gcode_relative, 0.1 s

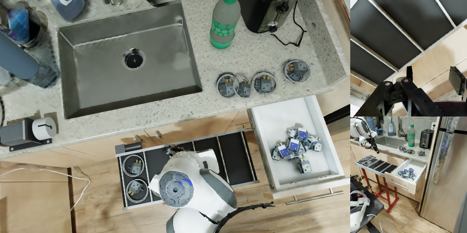R 531 178 22, 29 -10 -95, 55 83 8, 56. Camera 444 181 850, 26 5 -97, -4 -100 -6

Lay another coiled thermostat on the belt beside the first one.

G91 G1 X6.6 Y-6.9 Z6.2 A1.1 B0.4 C0.8 S55.2
